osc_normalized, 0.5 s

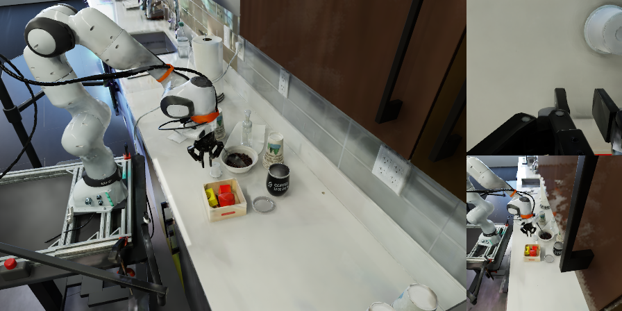R 390 -75 101, 0 1 -100, 100 2 0, 25. Camera 260 -1049 925, 18 76 -63, 97 -23 0

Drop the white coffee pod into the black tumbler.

[-0.008, 0.079, -0.003, -0.009, 0.001, 0.002, 0.43]
